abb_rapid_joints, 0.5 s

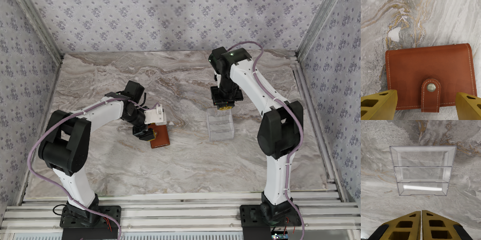R joints 22 115 108 -83 0 17, 353 -160 152, -1 -1 -100, 9 -100 1, 0. L joints -24 104 65 -37 24 59, 317 106 55, 6 -45 -89, -100 -10 -1, 52. Camera -166 -7 970, 50 0 -87, 0 -100 -1
T_ROB_R: MoveAbsJ [22.2,115.5,108.3,-83.4,-0.2,17.4], vmax, fine, tool0;
T_ROB_R: g_MoveTo 0.0;
T_ROB_L: MoveAbsJ [-23.6,104.4,65.4,-37.1,23.5,59.4], vmax, fine, tool0;
T_ROB_L: g_MoveTo 52.3;

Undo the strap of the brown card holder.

T_ROB_L: MoveAbsJ [-24.2,107.5,63.2,-32.7,23.6,58.0], vmax, fine, tool0;
T_ROB_L: g_MoveTo 51.6;
